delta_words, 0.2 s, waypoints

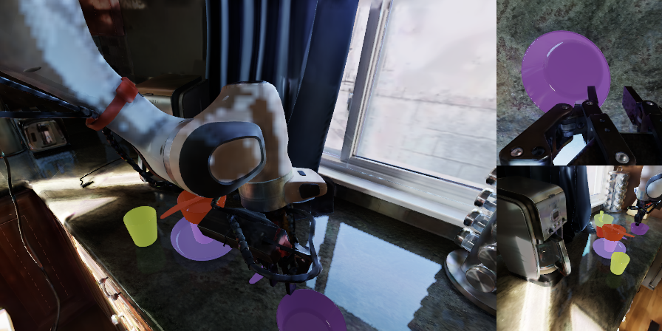R 63 392 290, 19 97 -16, -74 25 62, 32. Camera 487, 0 47 88, 100 0 0

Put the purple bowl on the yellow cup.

R right 2 down 3 tipaway 0
